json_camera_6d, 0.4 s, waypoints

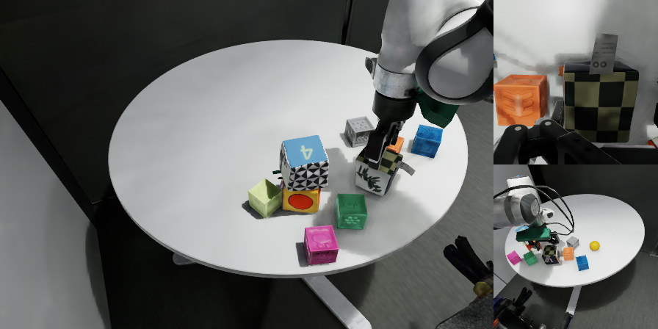R 292 -19 705, 11 72 68, -62 59 -52, 84. Camera 604, -8 -70 -71
{"arm": {"position": [0.292, -0.019, 0.705], "rotation": [0.776, 0.366, -0.514, -0.620, 0.590, -0.517], "gripper": 0.084}}

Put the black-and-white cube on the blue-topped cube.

{"arm": {"position": [0.292, -0.019, 0.718], "rotation": [0.795, 0.359, -0.490, -0.599, 0.595, -0.536], "gripper": 0.084}}
